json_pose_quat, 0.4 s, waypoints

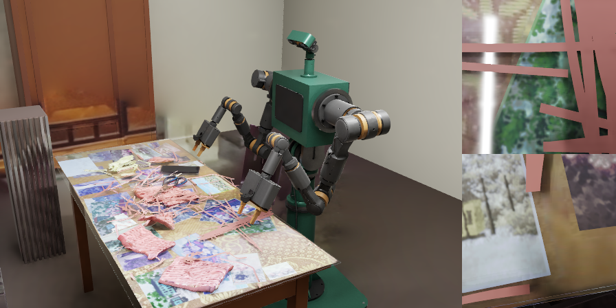R 352 -429 50, 54 -2 -84, -1 -100 2, 72. L 381 292 57, 48 6 -88, 20 -98 4, 72. Camera 942 1679 832, -32 -88 -34, -94 34 0
{"right": {"position": [0.352, -0.429, 0.050], "rotation": [0.011, 0.959, -0.001, 0.282], "gripper": 0.072}, "left": {"position": [0.381, 0.292, 0.057], "rotation": [0.005, -0.963, -0.103, -0.249], "gripper": 0.072}}

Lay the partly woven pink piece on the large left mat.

{"right": {"position": [0.352, -0.430, 0.051], "rotation": [0.012, 0.959, -0.002, 0.283]}, "left": {"position": [0.351, 0.228, 0.053], "rotation": [0.014, -0.985, -0.146, -0.089]}}
